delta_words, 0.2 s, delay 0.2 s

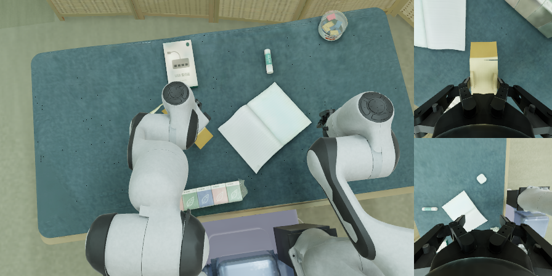R 336 1012 203, -1 100 -2, 9 -2 -100, 85. L -71 1204 311, 3 100 2, -70 4 -71, 61. Camera 1314, 0 98 21, 100 0 0

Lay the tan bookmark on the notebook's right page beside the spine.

L right 130 up 14 away 11 tipnear 2 cw 2 tipleft 2 close 19
